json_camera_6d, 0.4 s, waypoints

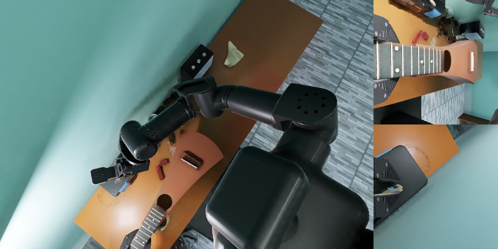R -307 210 885, -51 34 79, -30 -93 21, 19. L -170 433 811, 47 -60 64, 84 53 -12, 51. Camera 1041, 0 -21 -98
{"right": {"position": [-0.307, 0.210, 0.885], "rotation": [-0.805, 0.127, -0.579, -0.297, -0.932, 0.209], "gripper": 0.019}, "left": {"position": [-0.170, 0.433, 0.811], "rotation": [0.271, -0.593, -0.758, 0.838, 0.533, -0.116], "gripper": 0.051}}

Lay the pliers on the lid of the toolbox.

{"right": {"position": [-0.313, 0.215, 0.895], "rotation": [-0.805, 0.133, -0.578, -0.299, -0.933, 0.202], "gripper": 0.000}, "left": {"position": [-0.170, 0.433, 0.811], "rotation": [0.272, -0.592, -0.759, 0.838, 0.533, -0.116], "gripper": 0.010}}
